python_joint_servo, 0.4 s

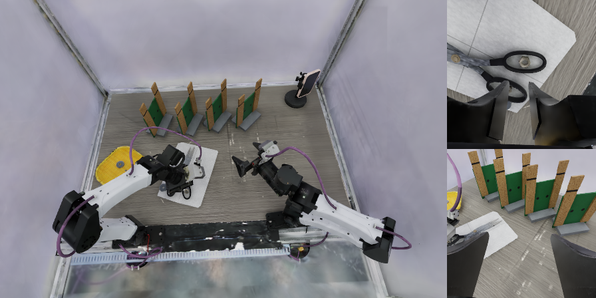R joints 53 25 21 4 23 0, 208 -137 242, 86 50 1, 50 -86 0, 87. L joints -41 77 47 -43 14 39, 171 126 62, 3 -37 -93, -99 -13 2, 27. Camera -154 -35 977, 46 -3 -89, -11 -99 -2
right.servo_j([0.921, 0.437, 0.374, 0.077, 0.403, -0.005])
right.gripper.move(0.087)
left.servo_j([-0.723, 1.351, 0.823, -0.753, 0.252, 0.676])
left.gripper.move(0.027)

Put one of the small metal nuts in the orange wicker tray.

left.servo_j([-0.775, 1.379, 0.780, -0.656, 0.236, 0.643])
